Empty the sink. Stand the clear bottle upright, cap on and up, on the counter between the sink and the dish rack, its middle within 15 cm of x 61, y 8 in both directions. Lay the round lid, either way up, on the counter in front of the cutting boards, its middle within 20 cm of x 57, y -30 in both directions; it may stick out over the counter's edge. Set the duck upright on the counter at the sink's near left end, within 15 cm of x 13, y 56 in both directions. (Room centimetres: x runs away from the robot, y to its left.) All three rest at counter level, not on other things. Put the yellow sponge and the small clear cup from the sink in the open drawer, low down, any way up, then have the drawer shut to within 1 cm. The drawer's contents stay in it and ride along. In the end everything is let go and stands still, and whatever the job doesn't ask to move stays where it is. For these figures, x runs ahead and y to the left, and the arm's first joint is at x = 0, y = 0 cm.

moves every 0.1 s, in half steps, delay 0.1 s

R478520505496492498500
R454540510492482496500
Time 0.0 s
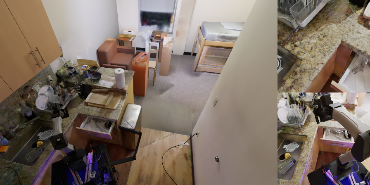C543 R302797476467566568591503542075

R457542512492484496500
R447556513490480495500
R443558513490476495500
R433564515490472495500
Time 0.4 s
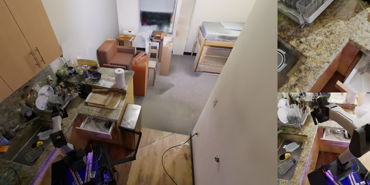C543 R296803477463569563588503548075

R427574516488470495500
R427570516490470495500
R427564518492470496500
R425560518494470498500
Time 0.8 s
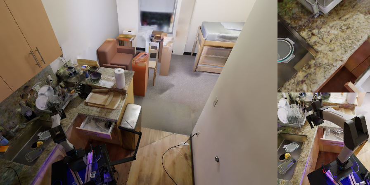C543 R286814479458574552581504559075

R425560518494470498500
R427564516494470498500
R427566514494468498500
R429568512492468498500
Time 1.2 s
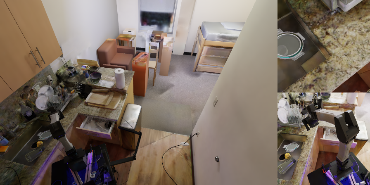C543 R275824482453577543572506569075

R428570510492470498500
R428572510492470498500
R428572508494470498500
R430574506494470498500
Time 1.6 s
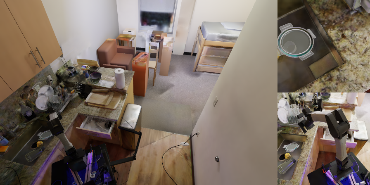C543 R264833484448579533562508578075

R432576505494470498500
R434578503494470498500
R434580503492470498500
R436582501492470498500
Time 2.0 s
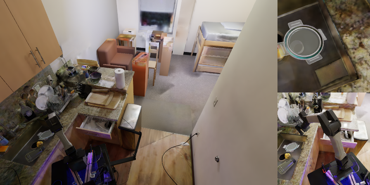C543 R253844486445580524551510586075

R438582499494470500500
R442584495492470500500
R442588493492470500500
R442590495494472500500
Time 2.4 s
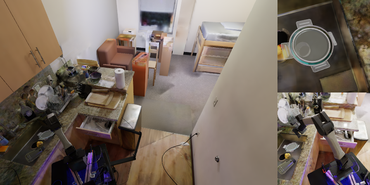C543 R243854487442580515539512591075

R445592491494472498500
R449594489494472498500
R451596488492472498500
R457598484492474498500
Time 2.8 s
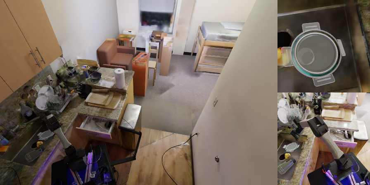C543 R232865489438578508527512595075

R465606482490476499500
R471610477490476497500
R477610477490478497500
R489588477490484495500
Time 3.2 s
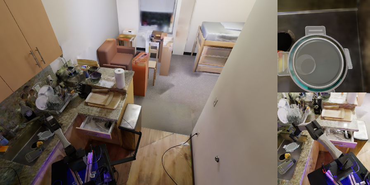C543 R223877491436577501517512598075

R499580474490488495500
R503572478492490494500
R503570480494490496500
R505570480492492496500
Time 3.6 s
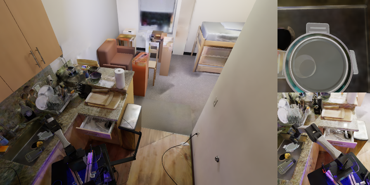C543 R221885490435576498512513598075

R507568478492492496500
R505560482494494496500
R505554482494494496500
R503550484496494498500
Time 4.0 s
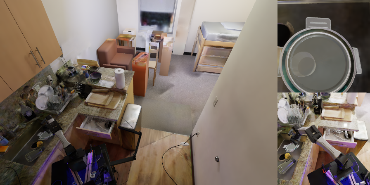C543 R221890490436577496511514598075

R503544484496494498500
R505546482494496496500
R505550482494496496500
R507548482494496496500
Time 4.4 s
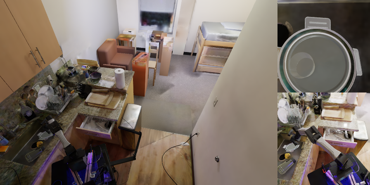C543 R220892490435576496510513599075

R511546479494496494500
R511540479494496494500
R509538482494496496500
R509536482494496496500
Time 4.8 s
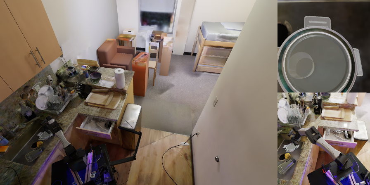C543 R220893490435576496510513599075

R511538481494496496500
R511534481494498496500
R507524486496498496500
R504512492
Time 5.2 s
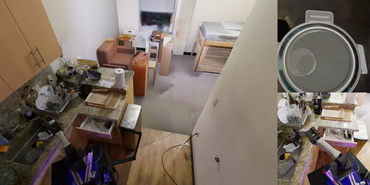C543 R220897489436577494509515598075

R504506494
R504502498
R504502500
R504502500
R504500500
R504502498
R504502498
hold
